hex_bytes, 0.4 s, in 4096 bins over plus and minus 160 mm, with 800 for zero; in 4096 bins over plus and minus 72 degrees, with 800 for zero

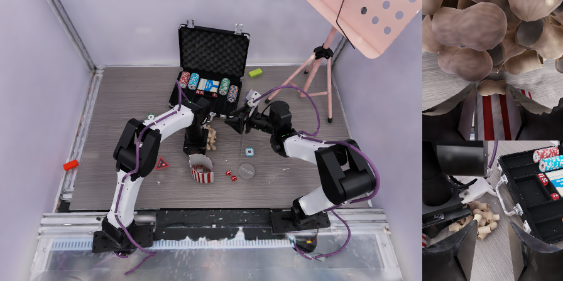R 66 790 521, -87 14 48, 48 1 88, 38. L -61 936 435, 8 99 -7, 99 -9 -9, 37. Camera 955, 0 88 47, 100 0 0

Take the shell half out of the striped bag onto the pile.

8008008008008008009317F580C80E80380A7F9A53
